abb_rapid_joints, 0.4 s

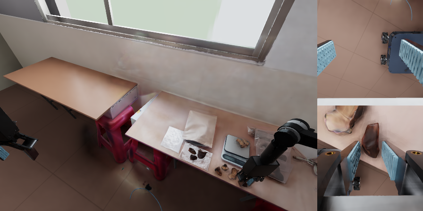R joints -26 19 -101 76 68 32, 398 -408 19, 0 0 -100, 2 -100 0, 32. L joints -22 6 -110 80 -111 152, 363 445 315, -3 1 -100, 1 -100 -1, 84. Torso joints 135. Base. Camera 107 4 764, 75 -1 -66, -1 -100 0
T_ROB_R: MoveAbsJ [-25.8,19.3,-100.7,76.3,68.2,31.6], vmax, fine, tool0;
T_ROB_R: g_MoveTo 31.6;
T_ROB_L: MoveAbsJ [-21.9,6.0,-110.1,79.9,-111.3,151.7], vmax, fine, tool0;
T_ROB_L: g_MoveTo 84.4;
Set_torso [135.0];
Set_base [0.0,0.0,0.0];

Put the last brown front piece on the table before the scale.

T_ROB_R: MoveAbsJ [-23.4,17.7,-102.8,77.5,70.5,31.6], vmax, fine, tool0;
T_ROB_R: g_MoveTo 33.4;
